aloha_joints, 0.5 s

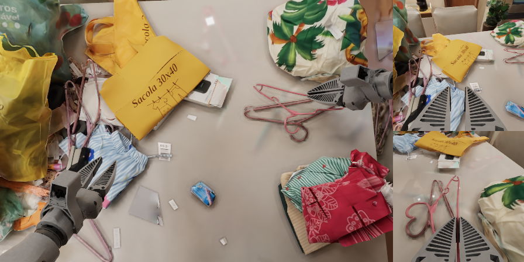R joints 18 -61 -106 -58 50 17 57, 536 -275 52, 17 65 -74, 97 -25 0, 5. L joints 126 30 -56 -166 -67 50 8, 301 286 205, 69 -16 -71, -23 -97 0, 32. Camera 175 -27 1056, 24 9 -97, 2 -100 -9
[2.203, 0.517, -0.974, -2.902, -1.162, 0.874, 0.142, 0.27, 0.316, -1.068, -1.854, -1.017, 0.880, 0.292, 0.992, 0.04]

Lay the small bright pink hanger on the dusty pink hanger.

[2.203, 0.517, -0.974, -2.902, -1.162, 0.874, 0.142, 0.28, 0.258, -1.000, -1.840, -0.906, 0.894, 0.344, 1.001, 0.00]
